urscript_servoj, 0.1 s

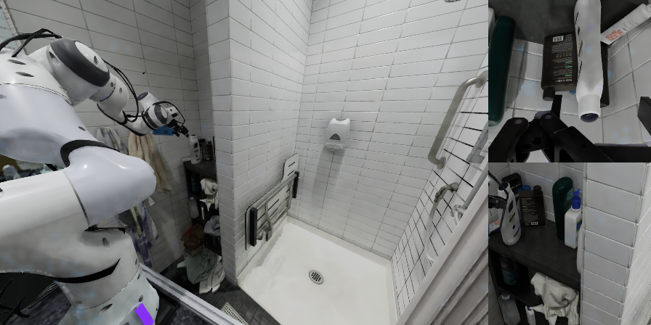R joints -100 -38 127 -95 7 161 33, 693 447 360, 72 6 -69, -10 100 -1, 74. Camera -87 -360 544, 86 38 -34, 41 -91 0
servoj([-1.7461, -0.6688, 2.2091, -1.6583, 0.1253, 2.8091, 0.5835])
rq_move(40)

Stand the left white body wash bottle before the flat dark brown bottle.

servoj([-1.7423, -0.6634, 2.2073, -1.6611, 0.1190, 2.8081, 0.5922])
rq_move(41)
